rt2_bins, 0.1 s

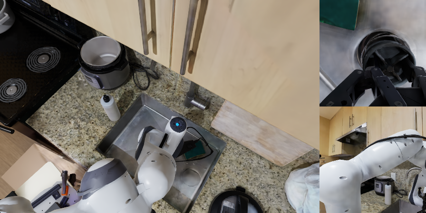R 618 -61 24, 4 10 -99, -93 36 0, 39. Camera 328 -242 1135, 34 29 -89, 65 -76 0

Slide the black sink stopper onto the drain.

0 128 128 128 128 128 128 143
